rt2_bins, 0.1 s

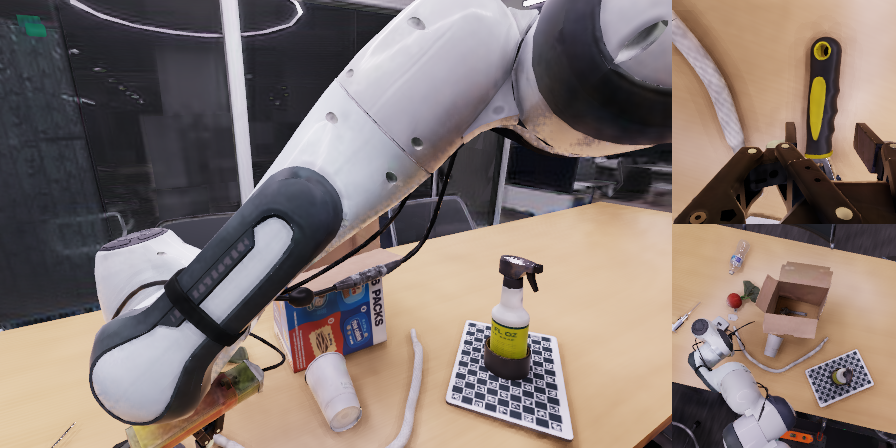R 463 506 51, -2 -1 -100, -37 93 0, 50. Camera 70 440 512, 88 -38 -30, -40 -92 -2

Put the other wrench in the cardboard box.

0 128 128 126 128 128 128 111
